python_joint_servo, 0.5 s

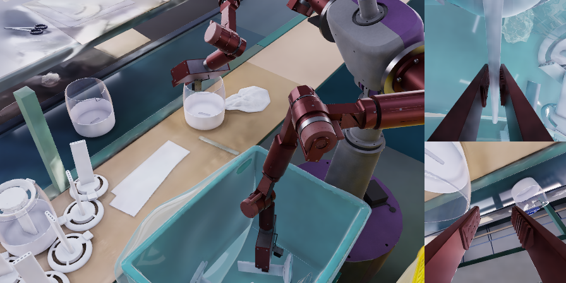R joints 56 99 -29 -76 90 97 -28, 540 -209 223, 42 -59 -69, 90 32 28, 41. L joints 157 -103 -88 -74 49 -20 -28, 400 277 -219, 3 27 -96, 53 81 24, 11. Camera 751 803 950, -22 -68 -70, -95 30 0
right.servo_j([0.986, 1.723, -0.508, -1.321, 1.572, 1.696, -0.496])
right.gripper.move(0.041)
left.servo_j([2.736, -1.803, -1.536, -1.287, 0.852, -0.344, -0.496])
left.gripper.move(0.011)

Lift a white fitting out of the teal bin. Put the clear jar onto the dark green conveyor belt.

right.servo_j([1.273, 1.697, -0.579, -1.822, 1.461, 1.275, -0.603])
left.gripper.move(0.000)
